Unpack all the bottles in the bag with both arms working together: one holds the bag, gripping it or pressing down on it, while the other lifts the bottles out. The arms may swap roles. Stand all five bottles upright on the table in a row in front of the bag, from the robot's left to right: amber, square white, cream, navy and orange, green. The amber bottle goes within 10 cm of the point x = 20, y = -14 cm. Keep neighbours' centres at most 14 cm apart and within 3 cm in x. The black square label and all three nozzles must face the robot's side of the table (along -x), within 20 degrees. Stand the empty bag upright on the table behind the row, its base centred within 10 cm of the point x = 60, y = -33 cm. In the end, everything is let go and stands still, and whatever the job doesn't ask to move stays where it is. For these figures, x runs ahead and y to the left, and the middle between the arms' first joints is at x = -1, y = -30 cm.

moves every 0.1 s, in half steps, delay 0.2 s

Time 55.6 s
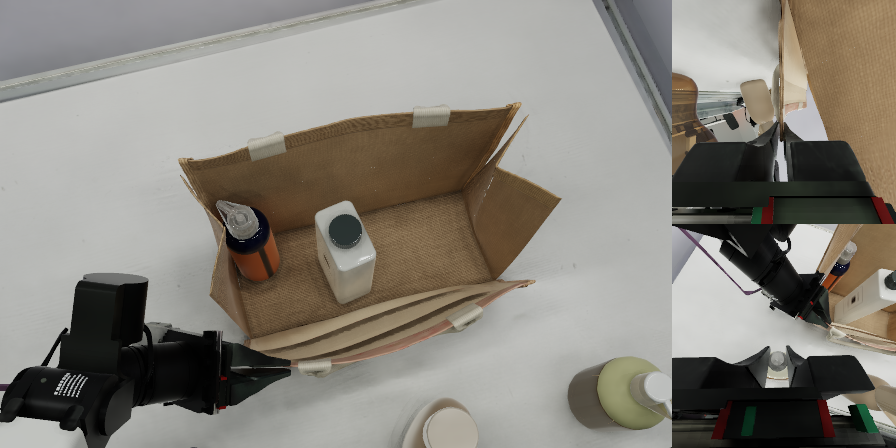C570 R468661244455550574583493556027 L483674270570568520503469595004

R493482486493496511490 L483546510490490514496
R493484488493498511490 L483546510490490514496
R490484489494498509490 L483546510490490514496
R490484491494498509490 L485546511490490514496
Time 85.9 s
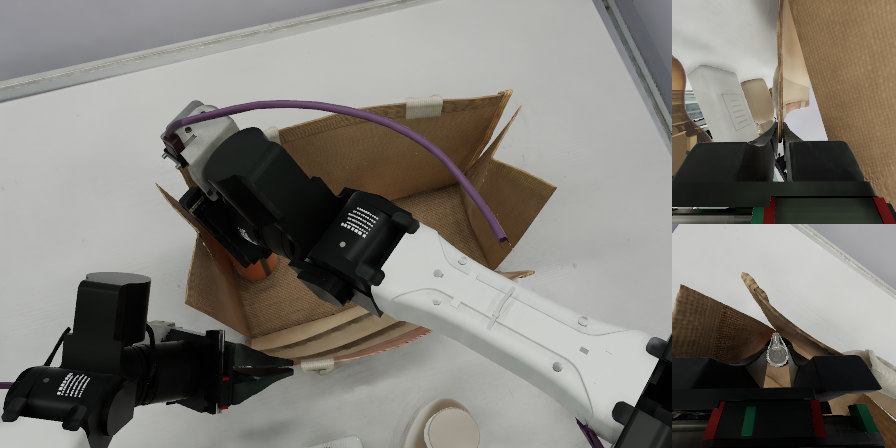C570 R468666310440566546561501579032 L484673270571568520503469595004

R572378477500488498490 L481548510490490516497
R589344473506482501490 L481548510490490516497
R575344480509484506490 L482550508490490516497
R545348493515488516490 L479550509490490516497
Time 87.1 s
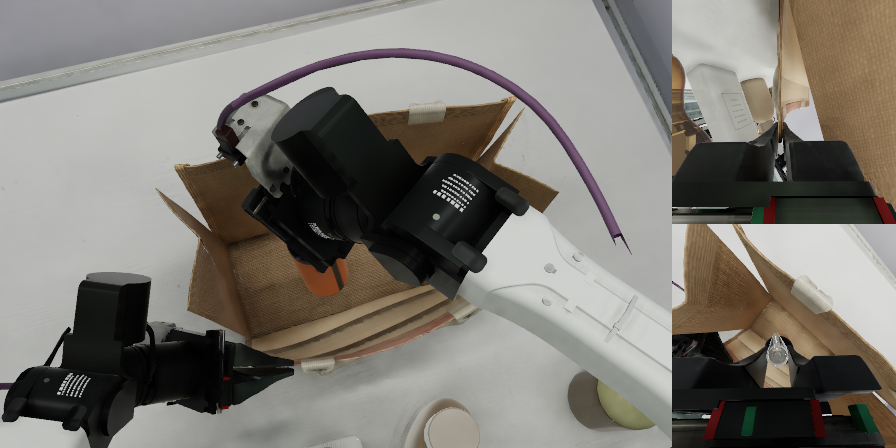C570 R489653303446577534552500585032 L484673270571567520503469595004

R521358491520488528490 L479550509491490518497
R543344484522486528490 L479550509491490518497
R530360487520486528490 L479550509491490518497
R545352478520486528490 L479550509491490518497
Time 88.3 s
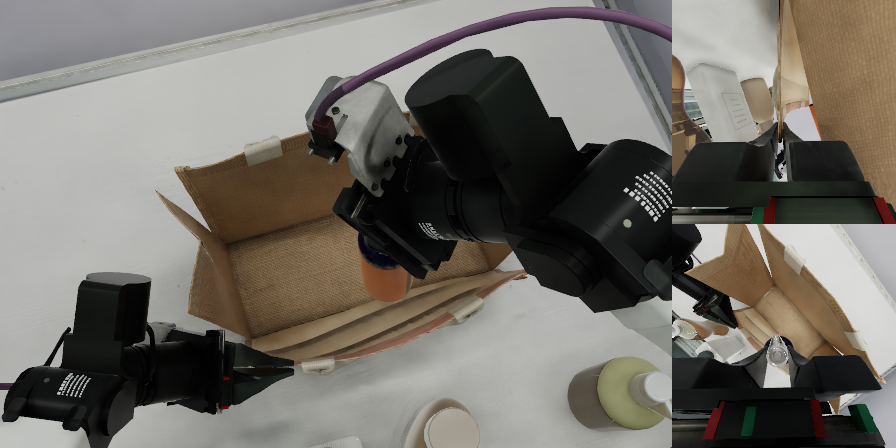C570 R508635295440575528543501590032 L484673270571567520503469595004

R553400445517482523490 L479550509491490518497
R554412439515480520490 L479550509491490518497
R563422431512480519490 L479550509491490518497
R551430443512482517490 L479550509491490518497
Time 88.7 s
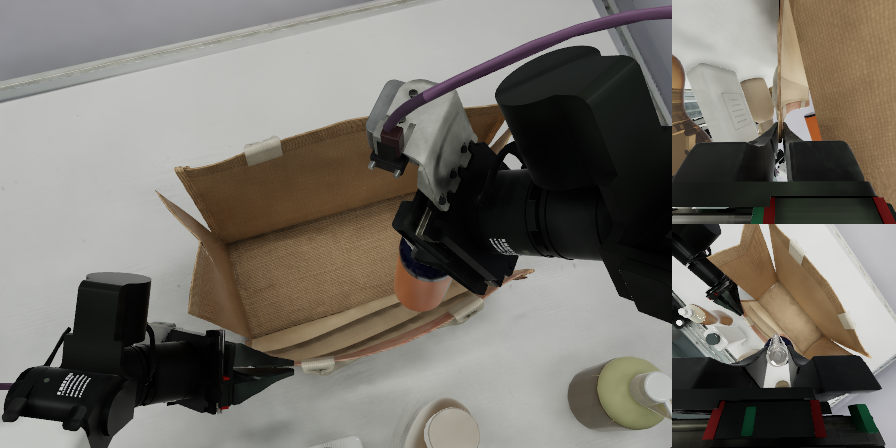C570 R517627289436572527539500592032 L484673270571567520503469595004

R551436438512482517490 L479550509491490518497
R551444435512480517490 L479550509491490518497
R560452426510478517490 L479550509491490518497
R547452437510482517490 L479550509491490518497
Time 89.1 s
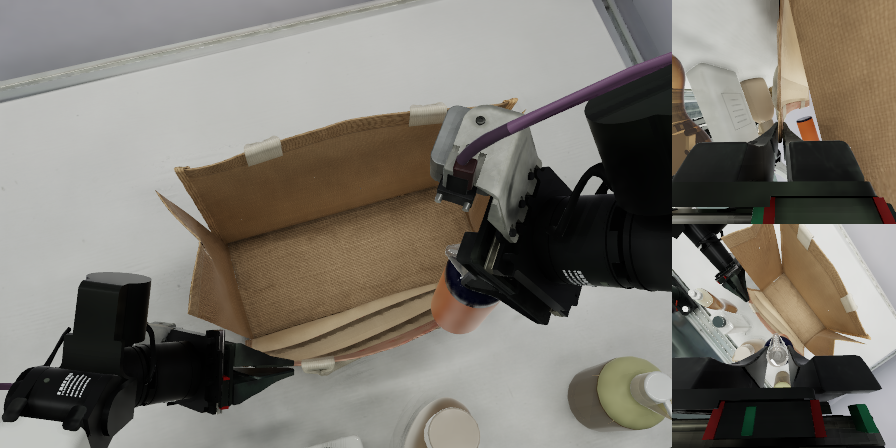C570 R526624282435572524535501594032 L484673270571567520503470595004

R543462435512480517490 L479550509491490518497
R541476434510478517490 L479550509491490518497
R551492430509476515490 L479550509491490518497
R537484443511480515490 L479550509491490518497
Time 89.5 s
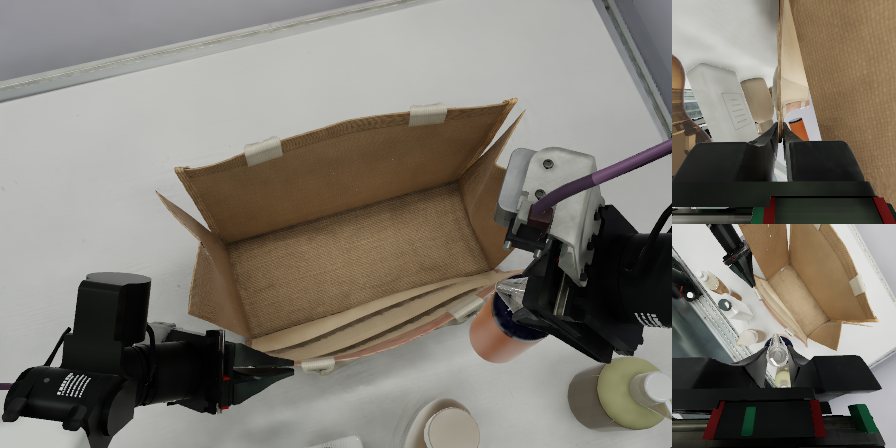C570 R535625275434572520531502595032 L484673270571567520503470595004

R526494445512478517490 L479550509491490518497
R519508447512476517490 L479550509491490518497
R524528446510476517490 L479550509491490518497
R514508460510480517490 L479550509491490518497
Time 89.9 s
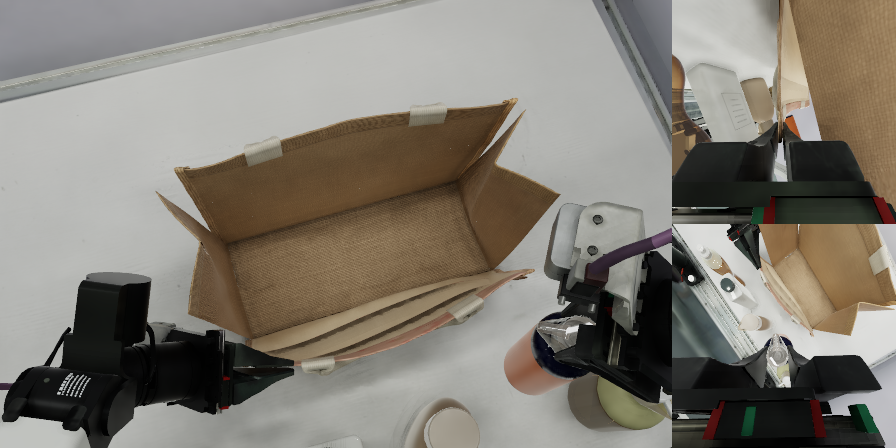C570 R543630268434573516527503596032 L484673270571567520503470595004

R505512462512480519490 L479550509491490518497
R496520466511478521490 L479550509491490518497
R499542463511478521490 L479550509491490518497
R494518474514482520490 L477550509491490518497
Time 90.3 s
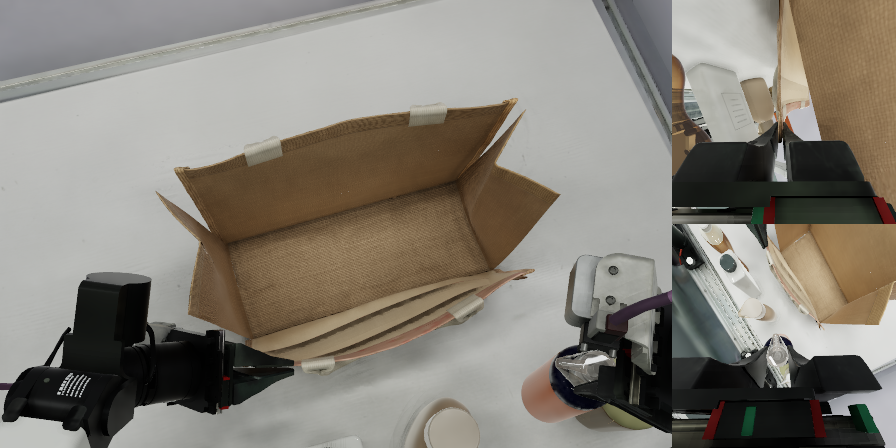C570 R548640262434574511522505597032 L484673270571567520503470595004

R487516484517484523490 L477550511491490518497
R481520493519484523490 L479550509491490518497
R481538493516486525490 L479550509491490518497
R481522495515488522490 L479550509491490518497
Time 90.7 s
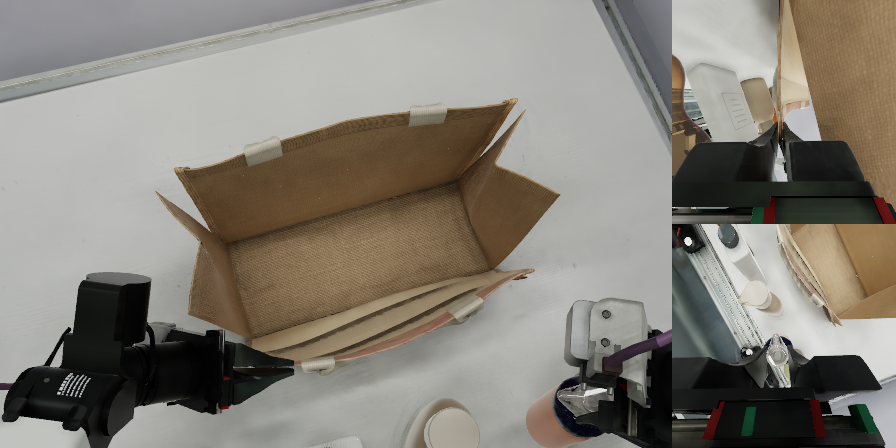C570 R551650258433574507518507598032 L484673270571567520503470595004

R476508504517488523490 L479550509491490518497
R472498512519490523490 L479550509491490518497
R472500512517492523490 L479550509491490518497
R475498510517494523490 L479550509491490518497
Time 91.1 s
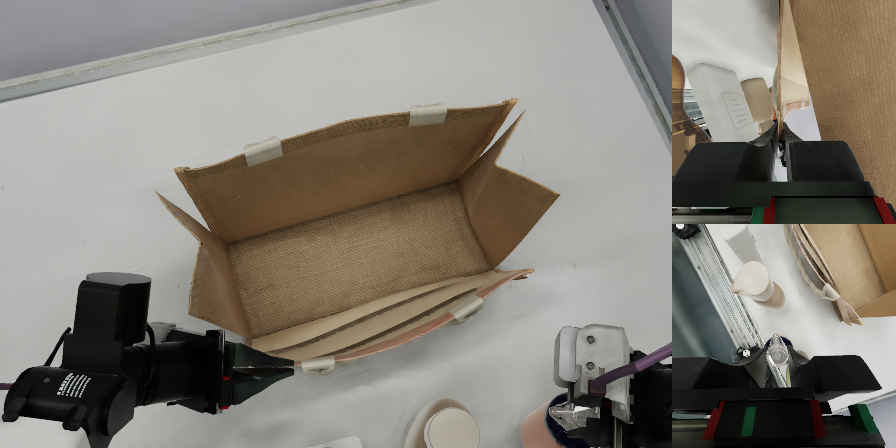C570 R552660256433574505516508598032 L484673270571567520503470595004

R475488510517494523490 L479550509491490518497
R474482512517494523490 L479550509491490518497
R475480510515494520490 L479550509491490518497
R473480510514494520490 L479550509491490518497
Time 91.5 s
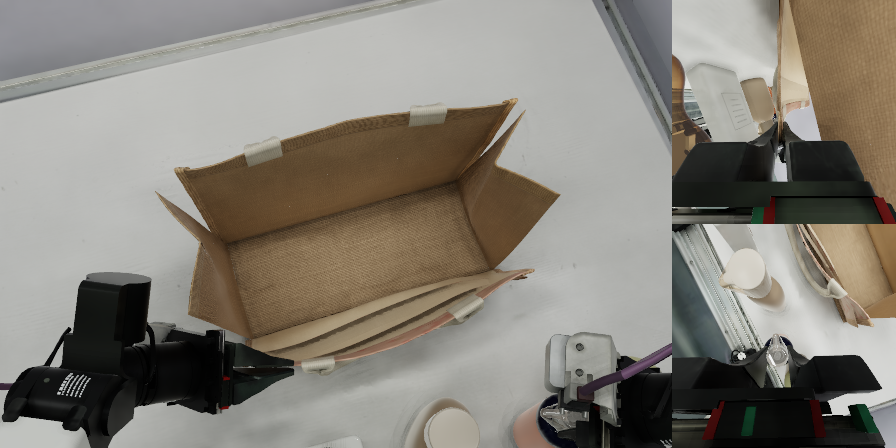C570 R552665256432573506515507599032 L484673270571567520503470595004

R475480508514494520490 L479550509491490518497
R475482508514494520490 L479550509491490518497
R477482509512496519490 L479550509491490518497
R477480509510494519490 L479550509491490518497
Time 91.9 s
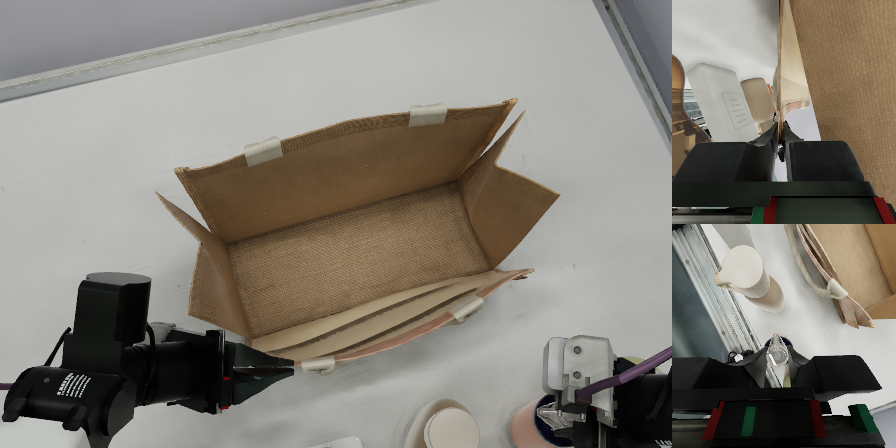C570 R552667256431572507515505599032 L484673270571567520503470595004

R479478511508496517490 L479550509491490518497
R479478509508494517490 L479550509491490518497
R479478509509494515490 L479550509491490518497
R479478509509494515490 L479550509491490518497
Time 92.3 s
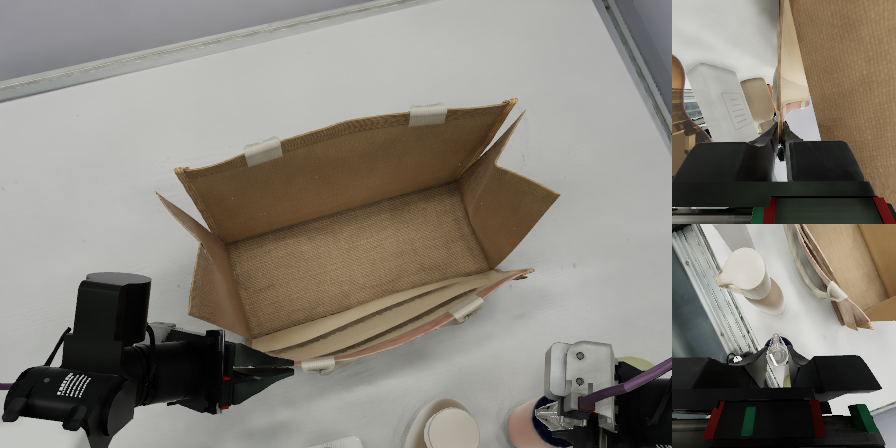C570 R551667256430571508515504599032 L484673270571567520503470595004

R482480508509496515490 L479550509491490518497
R484480504507496512490 L479550509491490518497
R487482501505496512490 L477550509491490518497
R492486500502498507490 L479550509491490518497
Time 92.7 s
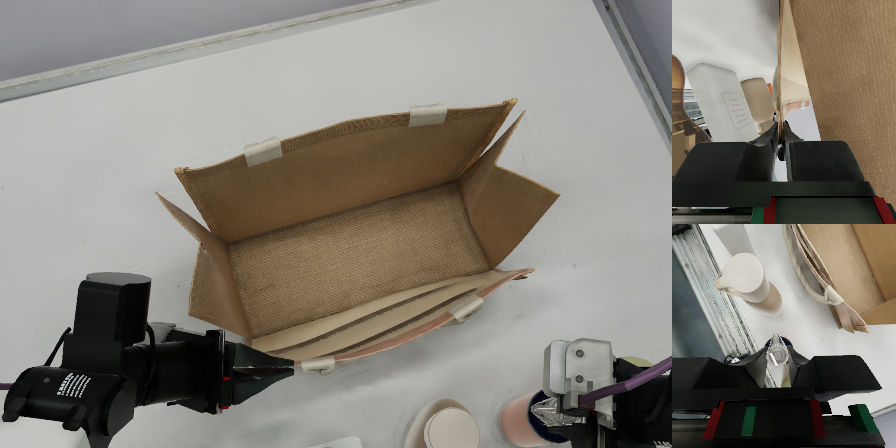C570 R550666257428569508514502599032 L484673270571567520503470595004

R496490499 L479550509491490518497
R498492500 L479550509491490518497
R500494500 L479550509491490518497
R500494500 L479550509491490518497
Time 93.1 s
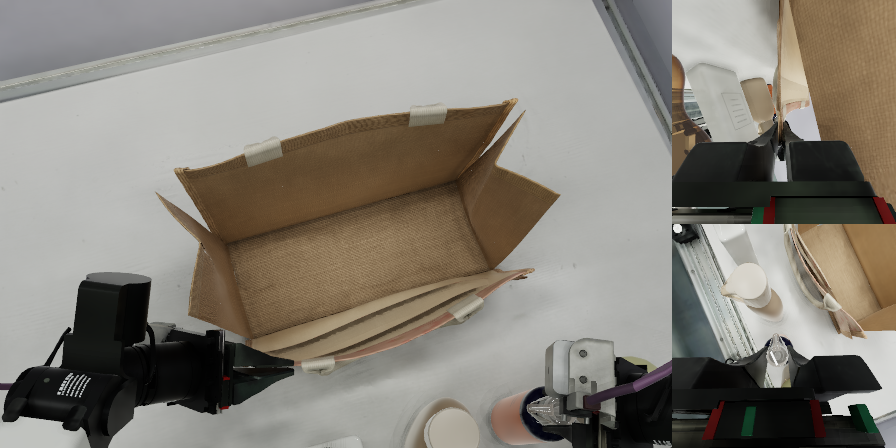C570 R549665257426566508512502599032 L484673270571567520503470595004

R502494500 L479550509491490518497
R502494500 L479550509491490518497
R502494500 L479550509491490518497
R500494500 L479550509491490518497
R500496500 L479550509491490518497
L477550511491490518497
L479550509491490518497
L479550509491490518497
L479550509491490518497
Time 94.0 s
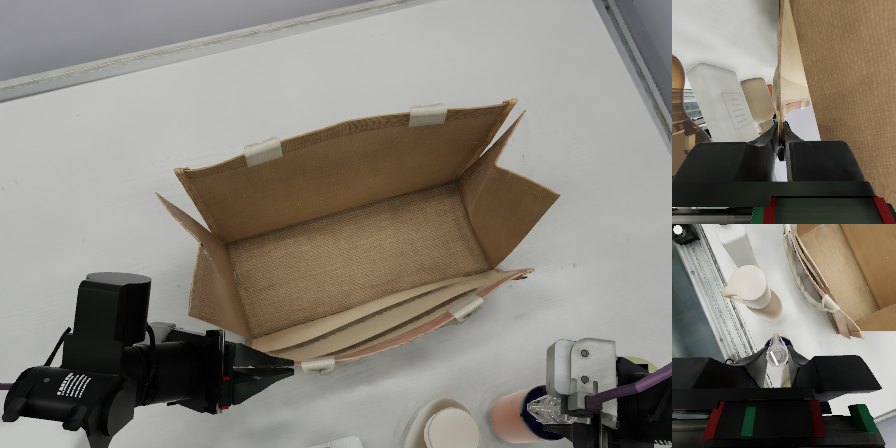C570 R549664257425566508513502599032 L484673270571567520503470595004

R502510500 L479550509491490518497
R502518500 L479550509491490518497
R502520500 L479550509491490518497
R502522499 L479550509491490518497
R502524499498500500518 L479550509491490518497
R500524500498500500518 L479550509491490518497
R500524498498500500517 L479550509491490518497
R503528497 L479550509491490518497
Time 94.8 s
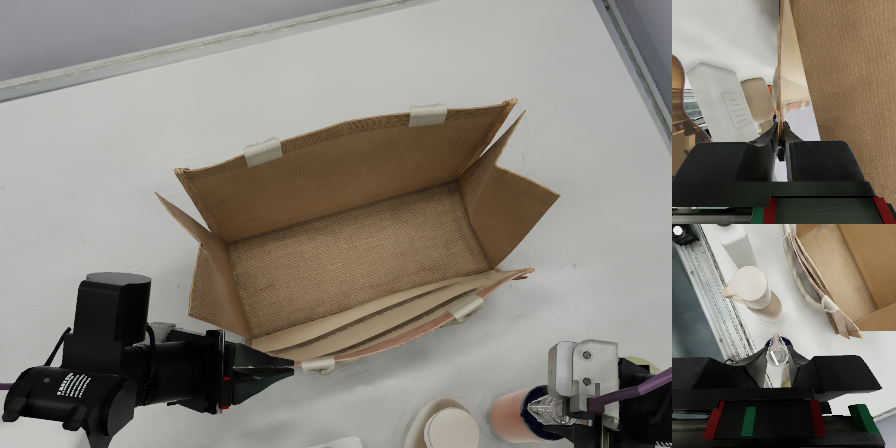C570 R548664258425565509512500599046 L484673270571567520502470595004

R506532493493500494500 L479550509491490518497
R506530493491500494500 L479550509491490518497
R505522497493500494500 L479550509491490518497
R513480499 L479550509491490518497
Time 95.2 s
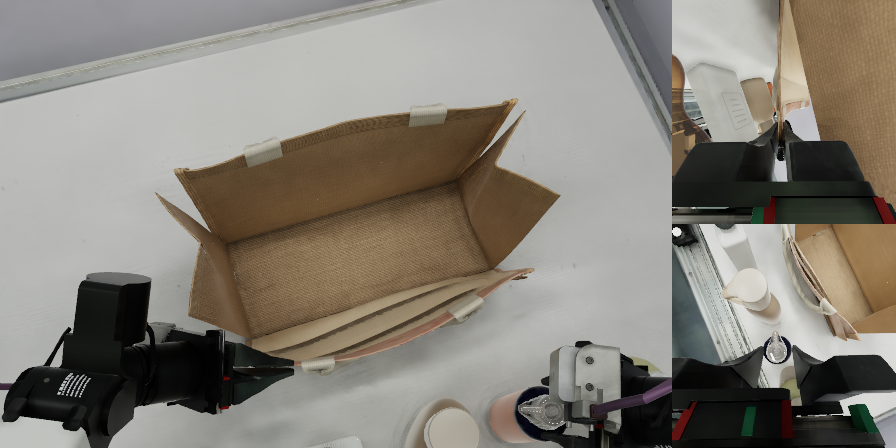C570 R548665257424565510512500599048 L484673270571567520502470595004

R523442500 L479550509491490518497
R534398496498506493500 L479550509491490518497
R539364493496510491500 L477550511491490518497
R532386479486518482500 L479550509491490518497
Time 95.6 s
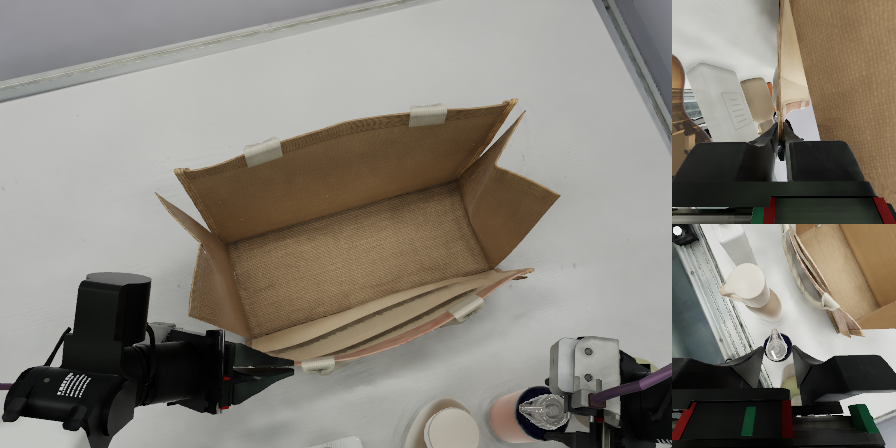C570 R551660259426566511516501599048 L484673270571567520502470595004

R528422470477526476500 L479550509491490518497
R526464469469536469513 L479550509491490518497
R527480474468544465513 L479550509491490518497
R526488486470550462519 L479550509491490518497
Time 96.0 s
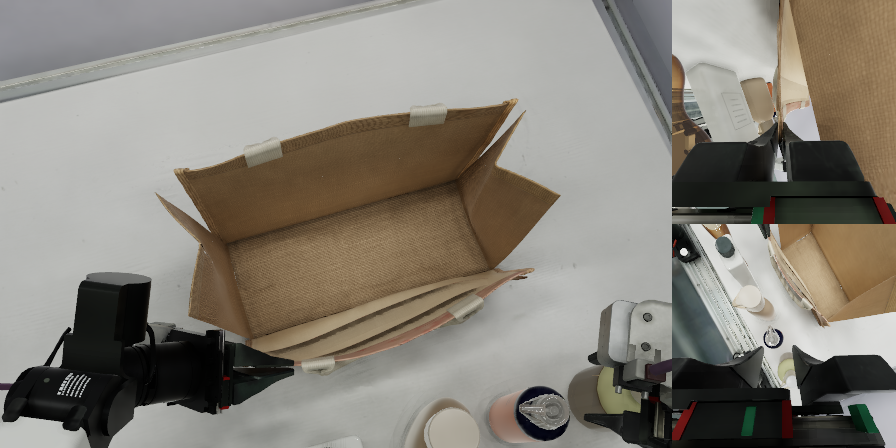C570 R553644259431571515524502597051 L484673270571567520502470595004

R524492494473556460510 L479550509491490518497
R521496497477558461517 L479550509491490518497
R520496501481562462511 L479550509491490518497
R518498502485564461511 L479550509491490518497
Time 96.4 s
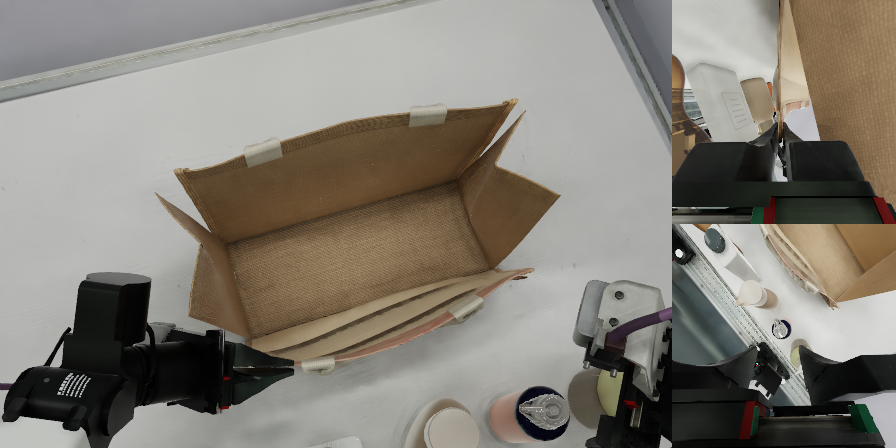C570 R553644258445582514541511591072 L484673270571567520502470595004

R516498504489564462500 L479550509491490518497
R512504503491564461500 L479550509491490518497
R510510502493564461500 L479550509491490518497
R512520503498552468500 L479550509491490518497
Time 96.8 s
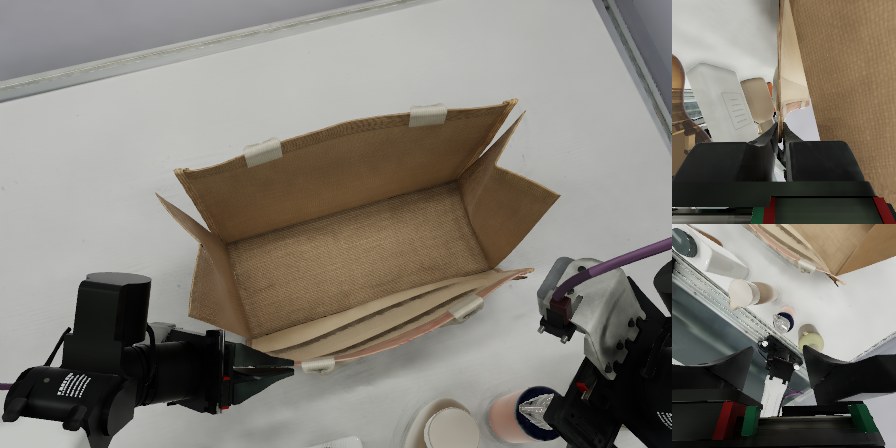C570 R552646257464592515562512578083 L484673270571567520502470595004

R515520506503542478500 L479550509491490518497
R518518509506532483500 L479550509491490518497
R516522508508522485500 L477550509491490518497
R512520509509514490500 L477550511491490518497
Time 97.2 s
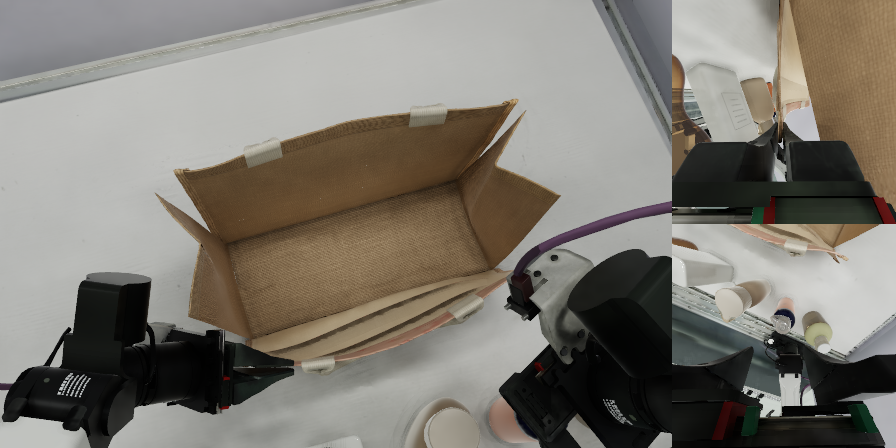C570 R551650256478596515577507564083 L484673270571567520502470595004

R510518511508512492500 L479550509491490518497
R507514512510510492500 L479550509491490518497
R507512512510508492500 L479550509491490518497
R505512512510508492500 L479550509491490518497
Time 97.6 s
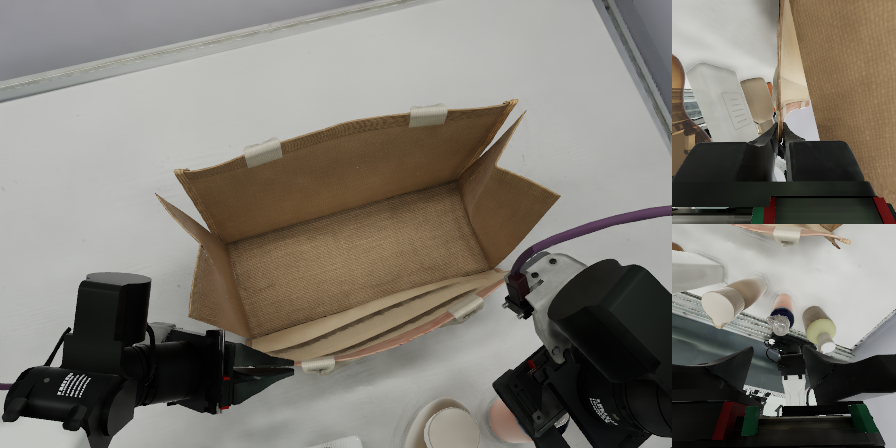C570 R551654256482597515580506559083 L484673270571567520502470595004

R507508512510506492500 L479550509491490518497
R509502513510504494500 L479550509491490518497
R509498513510504494500 L479550509491490518497
R512498511510502494500 L479550509491490518497
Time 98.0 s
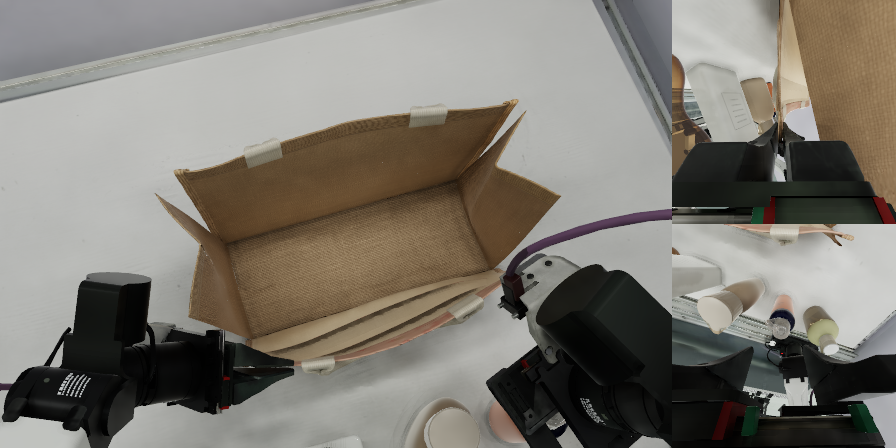C570 R550656256483597516581505558083 L484673270571567520502470595004

R512498511510502494500 L479550509491490518497
R512498509510502492500 L479550509491490518497
R510498509508502494500 L479550509491490518497
R509496506505502495500 L479550509491490518497
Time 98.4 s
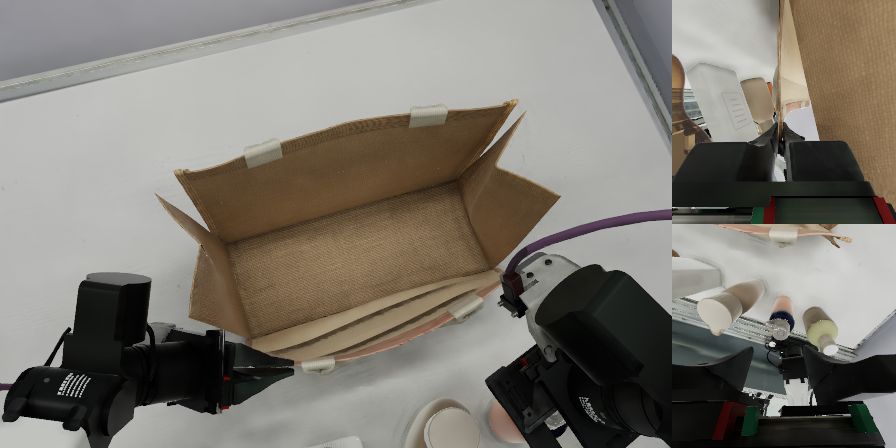C570 R551656257484597517582503557083 L484673270571567520502470595004

R505496503 L479550509491490518497
R504498501 L479550509491490518497
L479550509491490518497
L479550509491490518497
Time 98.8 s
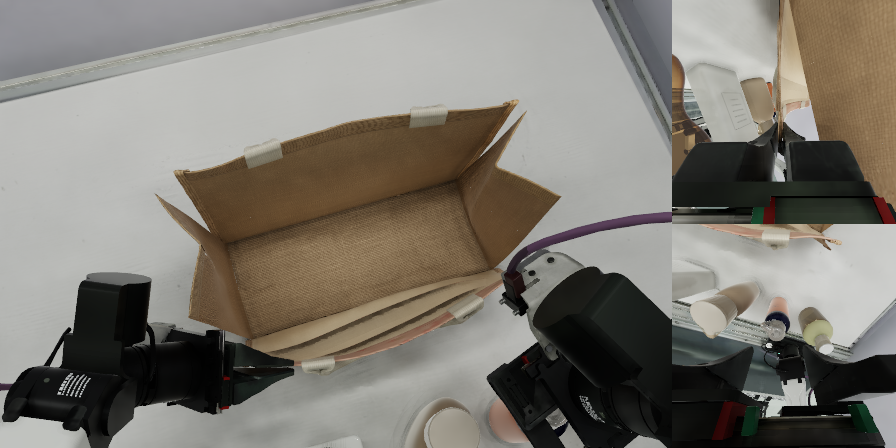C570 R552656258487597520582500557083 L484673270571567520502470595004

L479550509491490518497
L479550509491490518497
L479550509491490518497
L479550509491490518497
L477550511491490518497
L479550509491490518497
L479550509491490518497
L479550509491492518497
R497520497 L479550509491490518497
R495542495 L479550509491490518497
R493566496 L479550509491492518497
R487578501 L479550509491490518497
R481574510503498505500 L479550509491490518497
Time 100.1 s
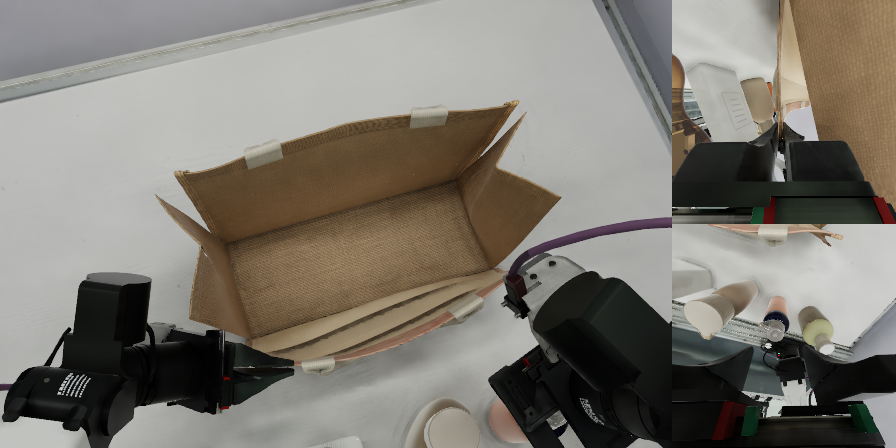C570 R553660256488598518583499556083 L484673270571567519502470595004

R478568515506498508500 L479550509491492518497
R477558517506498508500 L479550509491490518497
R479550517506498508500 L479550509491490518497
R480540515506498508500 L479550509491492518497
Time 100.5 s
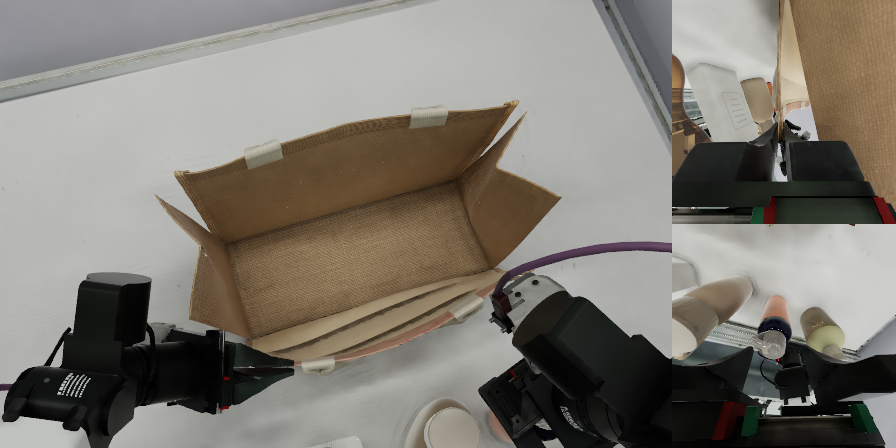C570 R553671256489598517583499556083 L484673270571567519502470595004

R482534514505498505500 L479550509491490518497
R485524511505498505500 L479550509491490518497
R487514509505498505500 L479550509491492518497
R490510508 L479550509491490518497
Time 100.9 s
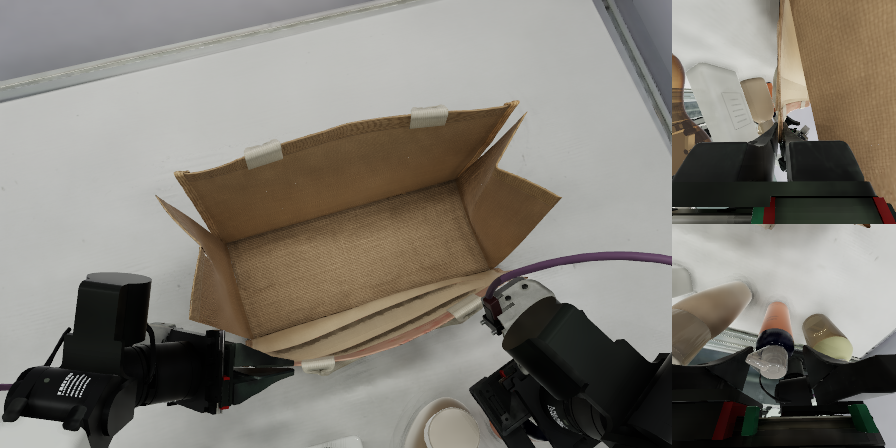C570 R552676257488598519583499556083 L484673270571567519502470595004

R492508506 L479550509491492518497
R493508504501498502460 L479550509491492518497
R495510503501498502460 L479550509491490518497
R495508503500498500460 L479550509491492518497
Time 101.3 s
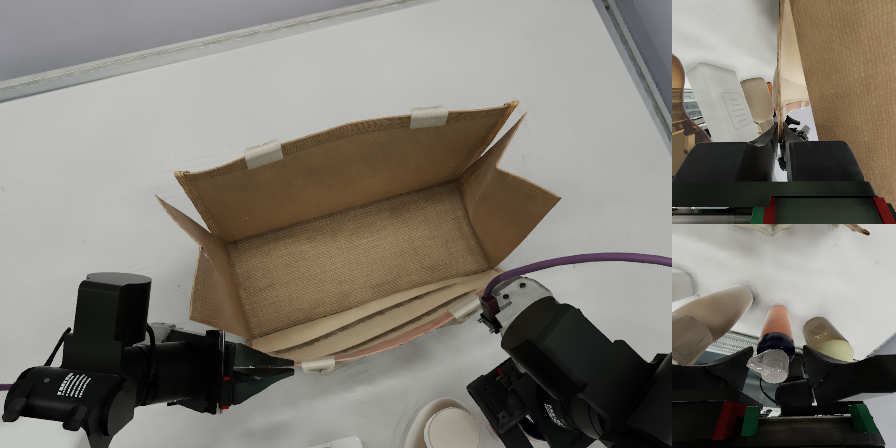C570 R551676258487597520583500556073 L484673270571567519502470595004

R497506503500500500460 L479550509491492518497
R497506503500500500460 L479550509491492518497
R497506503500500500460 L479550509491492518497
R497490503500496500490 L479550509491492518497
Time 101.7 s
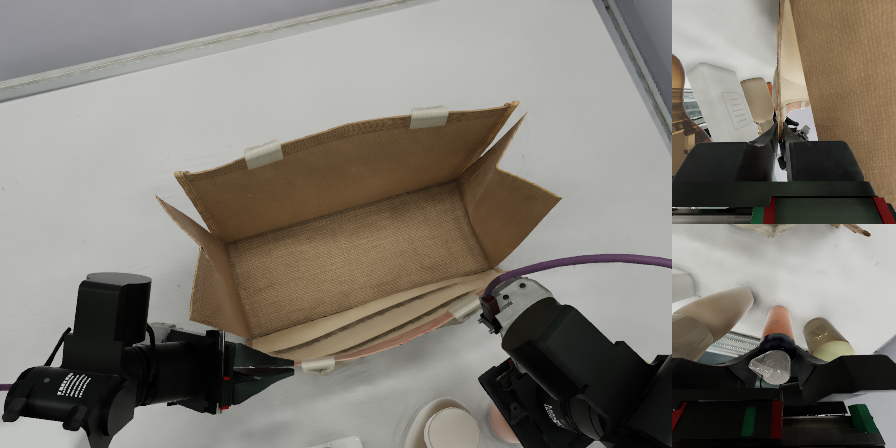C570 R551676258486597520583500556054 L484673270571567519502470595004

R497474503500492500490 L479550509491492518497
R496468501500480500490 L479550509491492518497
R496460501500468500490 L479550509491492518497
R496456499500456500490 L479550509491492518497
R494454499500448502490 L479550509491492518497
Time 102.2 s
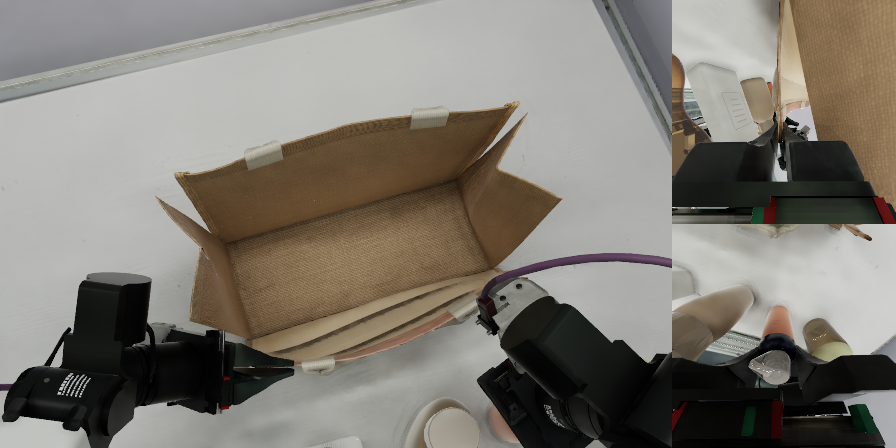C570 R551676258486597519579499561054 L484673270571567519502470595004

R495458497500444502490 L479550509491492518497
R497464497500442502490 L479550509491492518497
R497466495499440504490 L479550509491492518497
R497466495499440504490 L479550509491492518497
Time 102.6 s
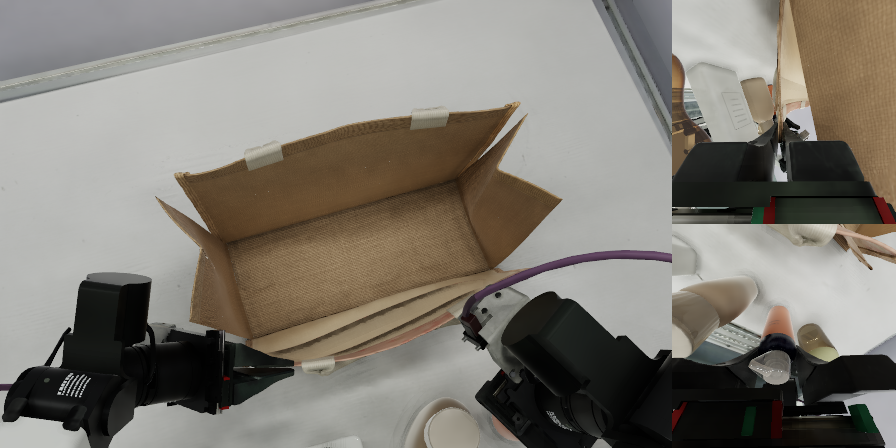C570 R551673258483597515563499578054 L484673270571567519502470595004

R495466495499438504490 L479550509491492518497
R495466497499440504490 L479550509491492518497
R494468499499440504490 L479550509491492518497
R497470497499440506490 L479550509491492518497
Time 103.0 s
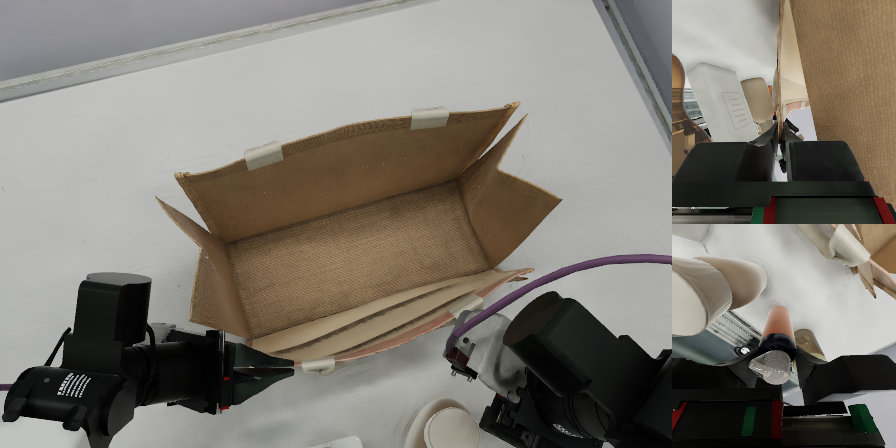C570 R551673257480597509538499592054 L484673270571567519502470595004

R497472497499440506490 L479550509491492518497
R497472495497440505490 L479550509491492518497
R495472495497440505490 L479550509491492518497
R495472495497440505490 L479550509491492518497
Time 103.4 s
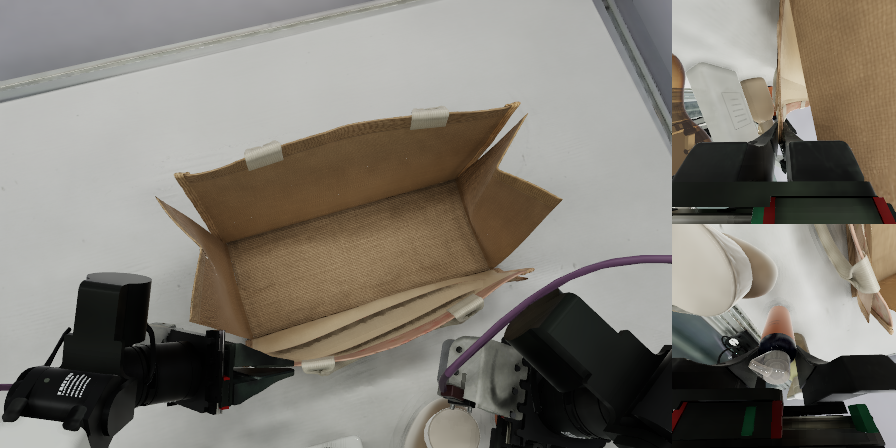C570 R551672257478598503512500599054 L484673270571567519502470595004

R495474495497440505490 L479550509491492518497
R496474493497440505490 L479550509491492518497
R496474491497440505490 L479550509491492518497
R496474491497440505490 L479550509491492518497
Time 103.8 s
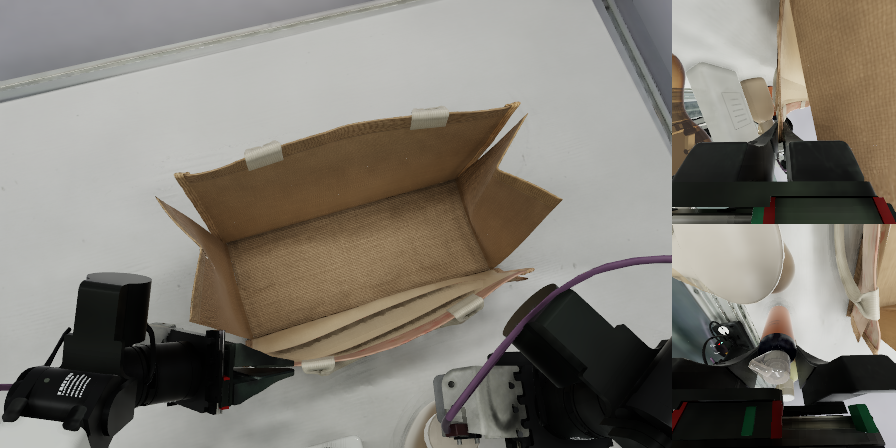C570 R552673257479598496485501599054 L484673270571567519502470595004

R496476491495440505490 L479550509491492518497
R498476491495440505490 L479550509491492518497
R499478489495440505490 L479550509491492518497
R499478489494440507490 L479550509491492518497
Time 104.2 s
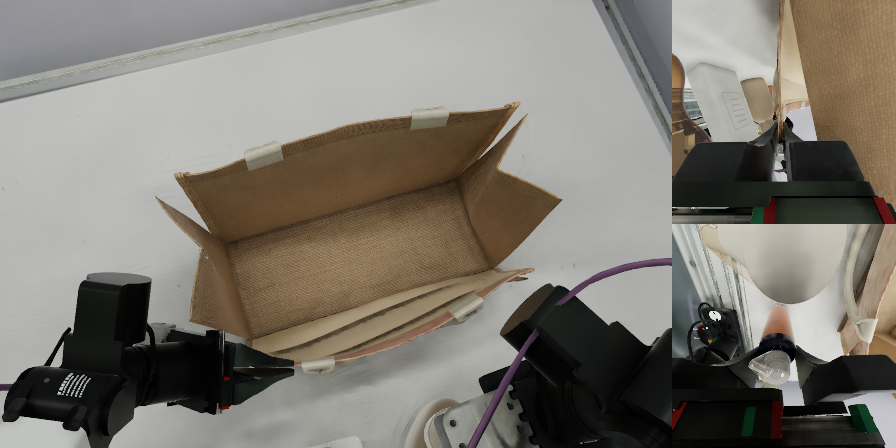C570 R552673257481598490458501591054 L484673270571567519502470595004

R499480487492440506490 L479550509491492518497
R499482487493440504490 L479550509491492518497
R497486487493450504490 L479550509491492518497
R498490485493458504490 L479550509491492518497
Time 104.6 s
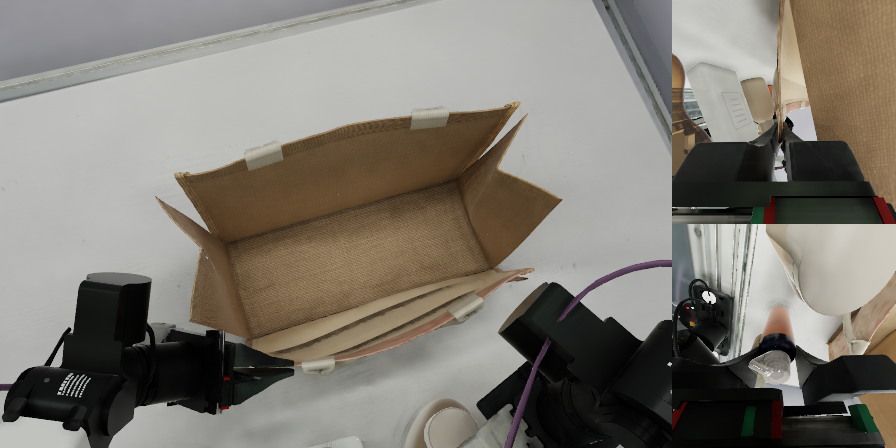C570 R552674257484598485435501576054 L484673270571567519502470595004

R498492485493466504490 L479550509491492518497
R500496484491472502490 L479550509491492518497
R502496482489480501490 L479550509491492518497
R505496479488488499490 L479550509491492518497
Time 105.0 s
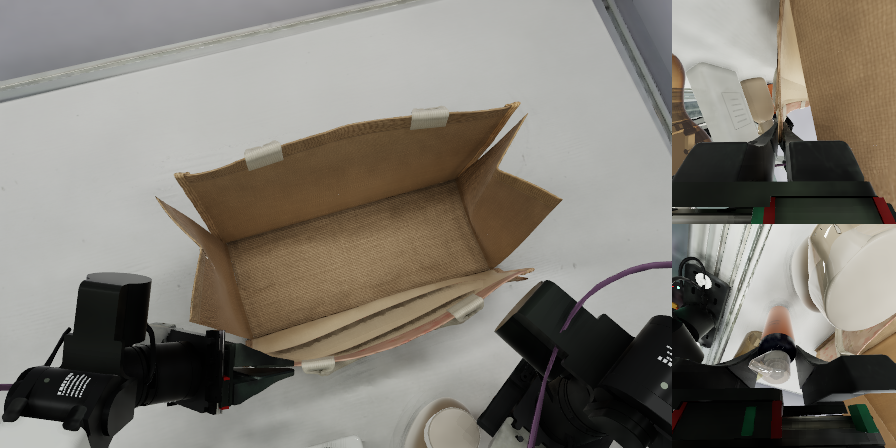C570 R551674258485598484423499563054 L484673270571567519502470595004

R508494477488494499490 L479550509491492518497
R508494475488496499490 L479550509491492518497
R510494478488498499490 L479550509491492518497
R510492478488498499490 L479550509491492518497
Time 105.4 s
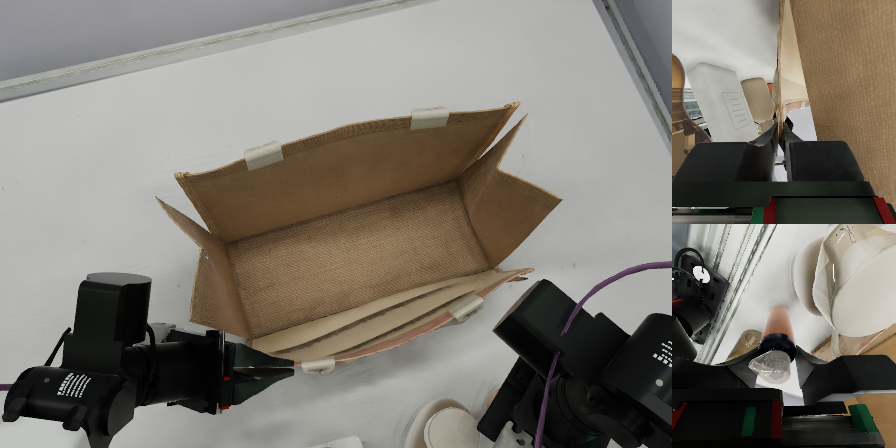C570 R551675258486598483420499559054 L484673270571567519502470595004

R507492479490500500490 L479550509491492518497
R506492483490500498490 L479550509491492518497
R505492489 L479550509491492518497
R501492496 L479550509491492518497
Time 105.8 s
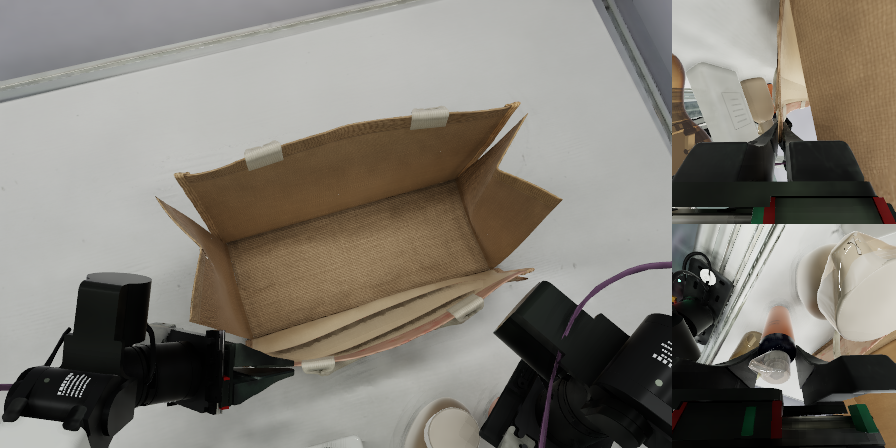C570 R552675256486597479419501558054 L484673270571567519502470595004

R497494503 L479550509491492518497
R496494507 L479550509491492518497
R494494509 L479550509491492518497
R494494507 L479550509491492518497
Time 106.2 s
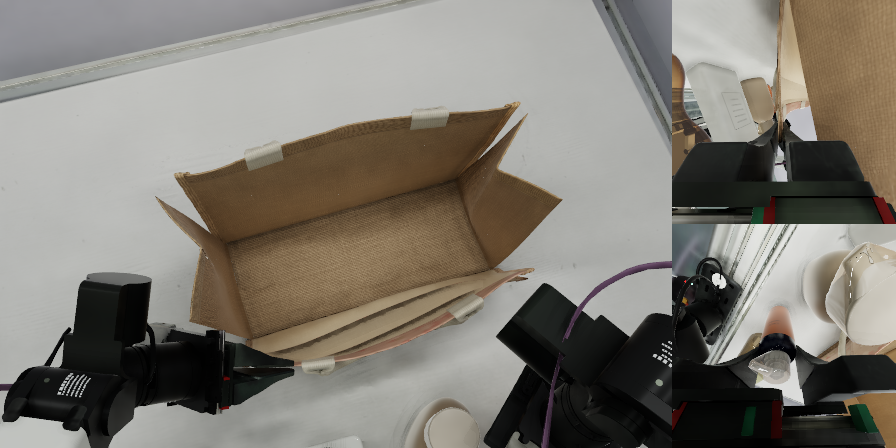C570 R552675255487596477419504558054 L484673270571567519502470595004

R497498505 L479550509491492518497
L479550509491492518497
L479550509491492518497
L479550509491492518497
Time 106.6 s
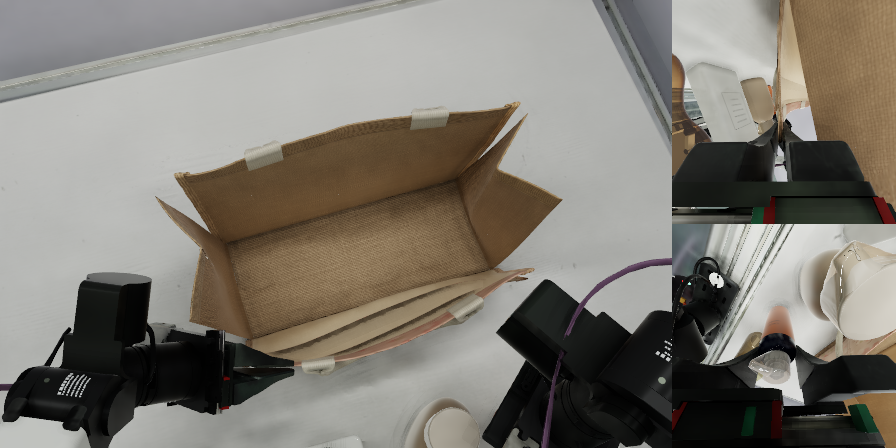C570 R552674255487596477419503559054 L484673270571567519502470595004

R500510502 L479550509491492518497
R500518502 L479550509491490518497
R500520500 L479550509491492518497
R502522499 L479550509491492518497
R502522499500500500530 L479550509491492518497
R505520497500500498530 L479550509491492518497
R505518497500500498529 L479550509491492518497
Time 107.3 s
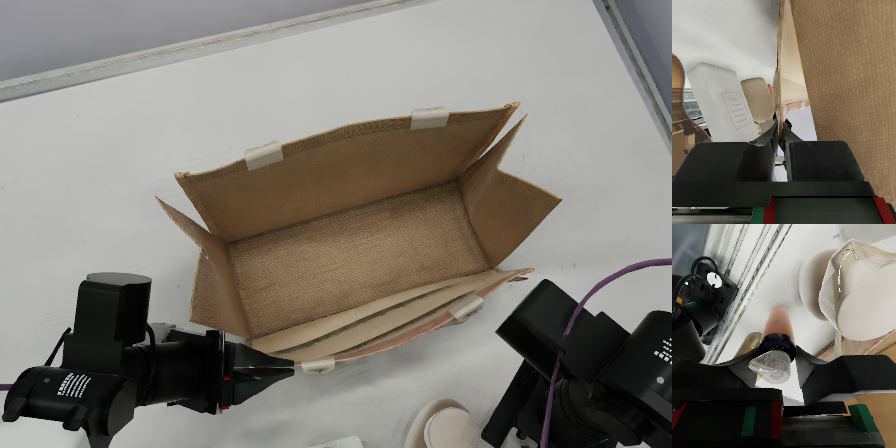C570 R551674256486596478419502559054 L484673270571567519502470595004

R505518495 L479550509491492518497
R505518495 L479550509491492518497
R505514495 L479550509491492518497
R504508499 L479550509491492518497
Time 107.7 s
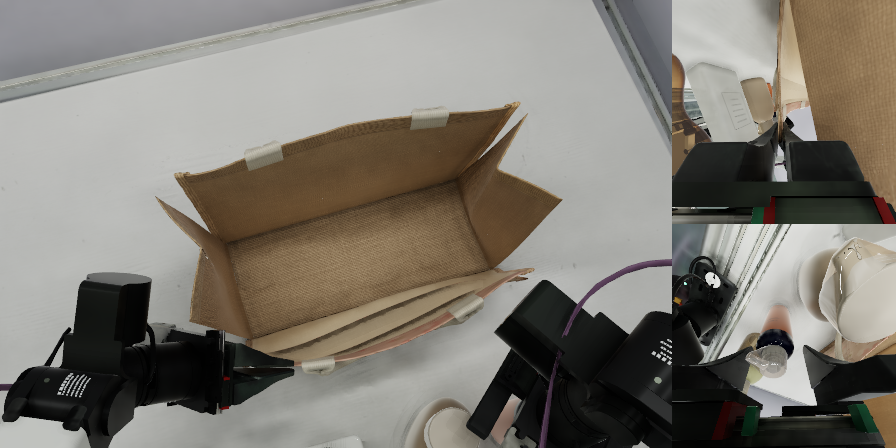C570 R552676255486596478419502559083 L484673270571567519502470595004

R505480505509502506500 L475534516492490516497
R506454510515502514500 L473520524492488516497
R509426513524500520500 L467510541490486516497
R510406517529500526500 L458502560490484516497
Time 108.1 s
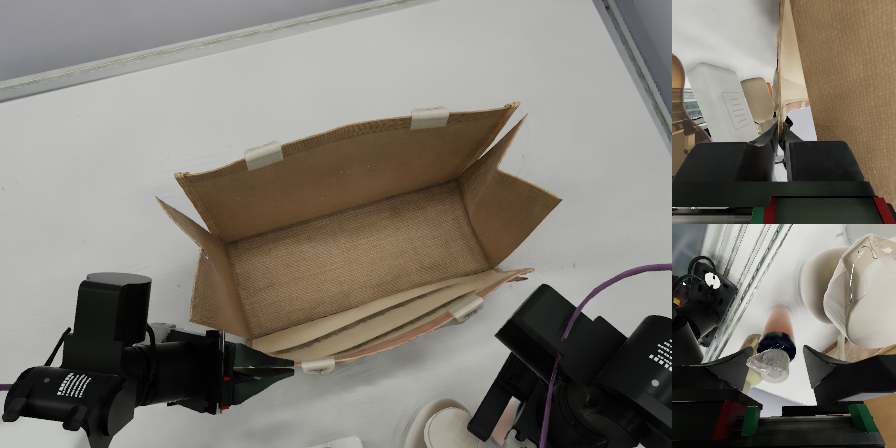C570 R552675255484597480419499559083 L484673270571567519502470595004

R507416514522498520500 L458508562492484516497
R509416513522498518500 L447520579494482517497
R508418508520496517500 L440528592494480517497
R506428508517496515500 L441532588498480518497
